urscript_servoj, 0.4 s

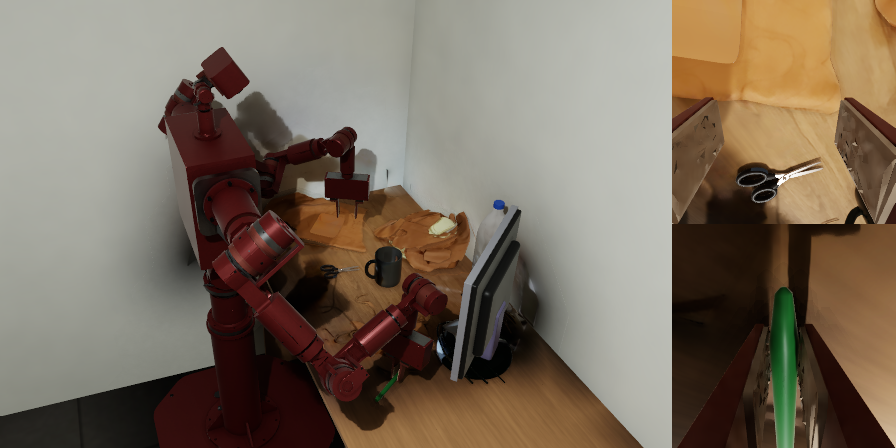R joints 127 -61 -105 -84 34 122 -20, 338 -429 27, -12 -6 -99, 51 -86 -1, 11. L joints 34 103 -50 -68 -29 117 -108, 456 185 127, 0 0 -100, 86 -51 0, 52. Camera -256 -1452 1305, 31 76 -56, 93 -38 0
servoj([2.2159, -1.0634, -1.8327, -1.4735, 0.5861, 2.1221, -0.3529]) # right
rq_move(217) # right
servoj([0.6003, 1.7929, -0.8774, -1.1895, -0.5081, 2.0407, -1.8794]) # left
rq_move(77) # left

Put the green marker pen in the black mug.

servoj([2.2861, -1.0943, -1.6848, -1.5909, 0.7650, 2.2027, -0.3970]) # right
rq_move(255) # right
